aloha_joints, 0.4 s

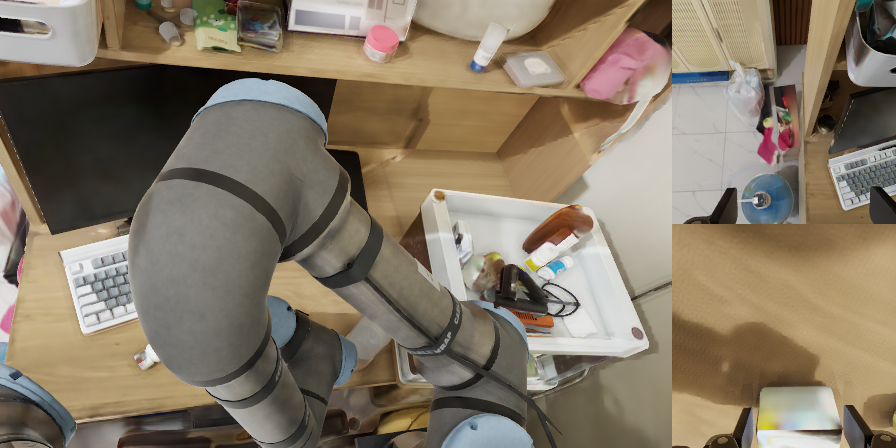R joints -25 -146 -146 39 75 -140, 338 -49 26, 35 15 -93, -39 92 0, 65. L joints -44 -53 -111 -85 70 41, 373 368 627, 49 2 -87, 2 -100 -1, 88. Camera -7 10 947, 51 -29 -81, -16 -96 24
[-0.764, -0.917, -1.934, -1.482, 1.225, 0.719, 1.00, -0.431, -2.555, -2.550, 0.682, 1.315, -2.443, 0.74]

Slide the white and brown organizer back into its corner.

[-0.764, -0.917, -1.934, -1.482, 1.225, 0.719, 1.00, -0.431, -2.136, -2.701, 0.353, 1.365, -2.322, 0.73]
